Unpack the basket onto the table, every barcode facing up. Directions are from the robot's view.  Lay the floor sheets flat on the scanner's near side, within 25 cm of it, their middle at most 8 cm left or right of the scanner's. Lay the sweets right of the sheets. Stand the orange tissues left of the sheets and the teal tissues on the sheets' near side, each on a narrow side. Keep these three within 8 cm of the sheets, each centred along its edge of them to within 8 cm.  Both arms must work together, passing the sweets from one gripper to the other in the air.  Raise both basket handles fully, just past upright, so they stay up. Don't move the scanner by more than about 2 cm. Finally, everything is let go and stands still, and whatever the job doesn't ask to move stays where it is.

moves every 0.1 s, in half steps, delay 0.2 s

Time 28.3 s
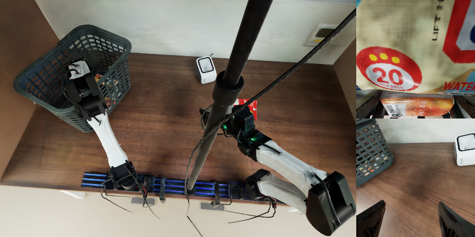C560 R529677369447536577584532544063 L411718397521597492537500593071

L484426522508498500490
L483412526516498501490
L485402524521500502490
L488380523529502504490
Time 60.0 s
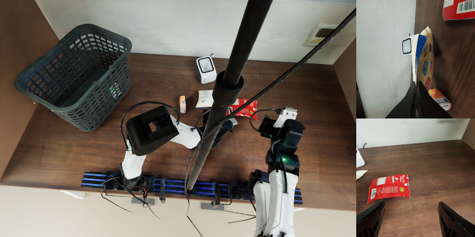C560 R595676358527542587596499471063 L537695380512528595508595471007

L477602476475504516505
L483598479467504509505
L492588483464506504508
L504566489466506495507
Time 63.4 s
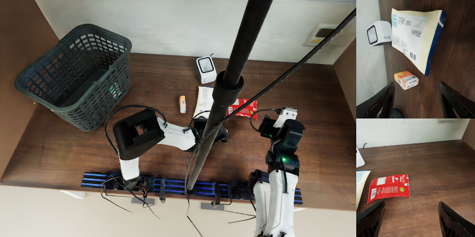C560 R595676358527542587596499471063 L523703370509557582507581442060

L397392542482474443513
L398398540480476443506
L405390545480478443500
L414374549483478438500
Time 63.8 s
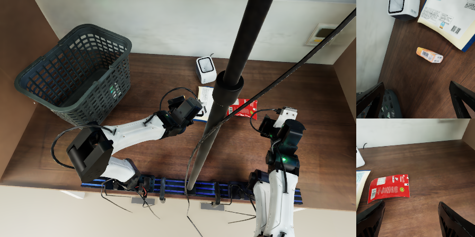C560 R595676358527542587596499471063 L501683377508561579540570441084

L415370553484480436500
L413374553485482438500
L409380554487482437500
L410384558487484437500
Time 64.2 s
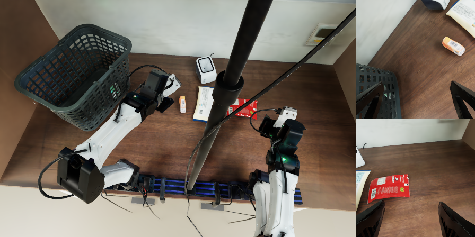C560 R595676358527542587596499471063 L479665385509567574569549447085

L405400563482484436500
L400408570480484437500
L391422576482480434500
L382436582484478434500
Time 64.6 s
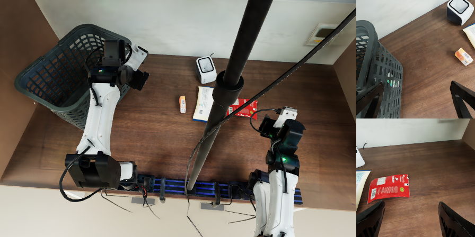C560 R595676358527542587596499471063 L457648393515571569589521460085

L377472585480474433500
L372500588477470431500
L384544582474470434500
L393576576473470438500
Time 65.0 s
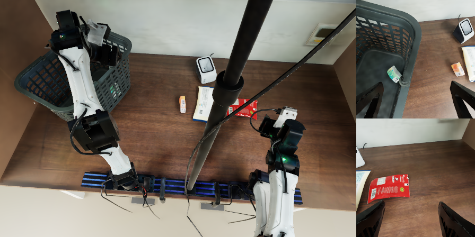C560 R595676358527542587596499471063 L434641403525575561596485479085

L420606558472474447500
L437624548473476450500
L458644533470480455500
L470666525467482458500
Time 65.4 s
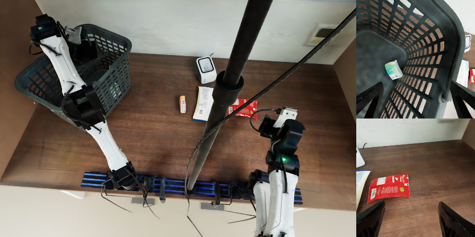C560 R595676358527542587596499471063 L417655413538577551589455502085

L483686516463484461500
L490690508462484463500
L495660503469486468500
L496632501474488475500
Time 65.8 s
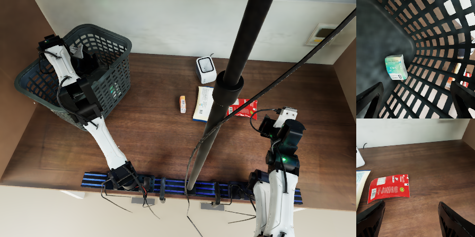C560 R595676358527542587596499471063 L413680416548578541579442520085

L496580501486492483500
L495546503493494487500
L493526504498496490500
L493524506500498492500
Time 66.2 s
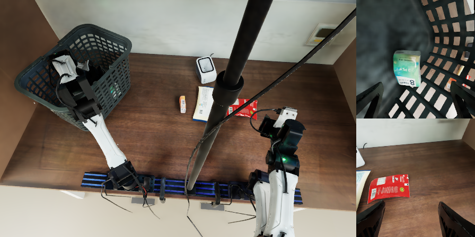C560 R595676358527542587596499471063 L414697415553578533572438532085

L493524506500498492500
L493526506500498492500
L493522504
L492512502
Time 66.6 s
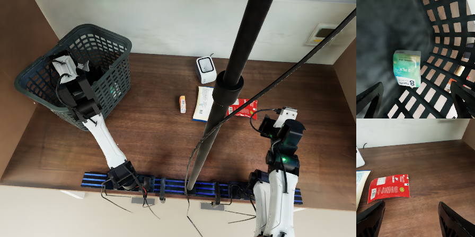C560 R595676358527542587596499471063 L414698415554577533570437533085

L497502503
hold
hold
hold
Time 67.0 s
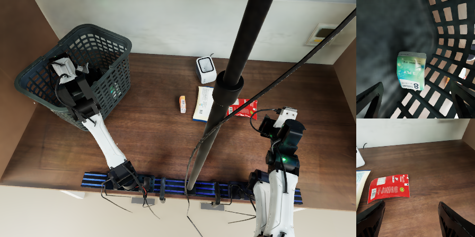C560 R595676358527542587596499471063 L413700415556576533568435534085

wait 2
L510514508
L520528516
L532540514498498498494
L544546507493498495494
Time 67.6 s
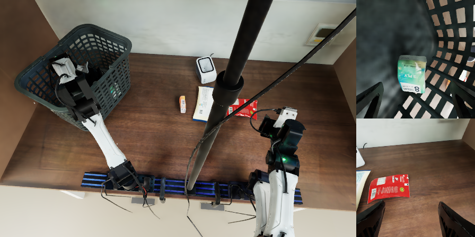C560 R595676358527542587596499471063 L412701417554576536569435532085

L546540505491498496500
L542532503491498496500
L535526503491496496500
L533528501491498496500
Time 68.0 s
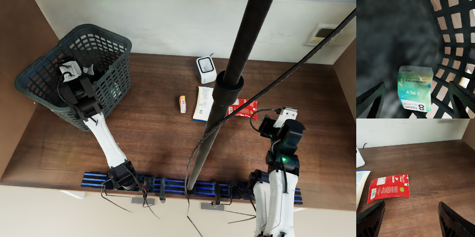C560 R595676358527542587596499471063 L416707420554576536570435531080

L526524497491498496489
L521520492491498498489
L516522488491498498484
L514522489491498498488
